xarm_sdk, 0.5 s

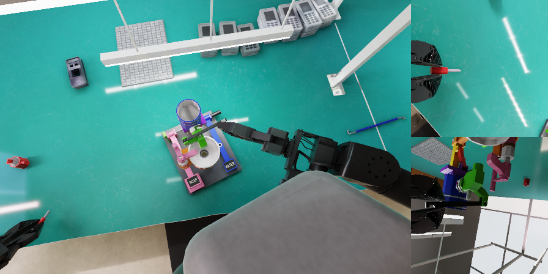R 347 -29 288, 53 85 -9, -11 17 98, 9. L 217 599 50, 45 -41 -79, -60 -79 7, 11. Camera 168 51 861, 27 -6 -96, -21 -98 0
right.set_servo_cartesian([346.8, -29.3, 287.8, 95.3, 10.7, 149.1])
right.set_gripper_position(85)
left.set_servo_cartesian([216.9, 598.6, 50.3, 175.1, -37.6, -34.3])
left.set_gripper_position(105)

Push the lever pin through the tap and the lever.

right.set_servo_cartesian([347.0, -29.4, 288.0, 95.2, 10.7, 149.1])
right.set_gripper_position(0)
left.set_servo_cartesian([221.1, 513.7, 46.6, 161.1, -45.5, -21.5])
left.set_gripper_position(0)
